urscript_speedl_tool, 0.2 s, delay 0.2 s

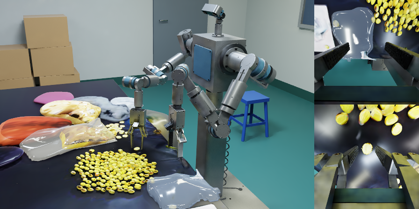R -111 852 1653, -4 100 -8, -97 -2 26, 50. L 79 710 1320, -2 100 0, -36 -1 93, 93. Camera 870, 0 34 94, 100 0 0

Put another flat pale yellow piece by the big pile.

speedl(in_tool([-0.029, 0.035, -0.136, 0.02, -0.03, 0.06]), a=5) # right
rq_move(115) # right
speedl(in_tool([0.000, 0.000, 0.000, 0.00, 0.00, 0.00]), a=5) # left
rq_move(1) # left
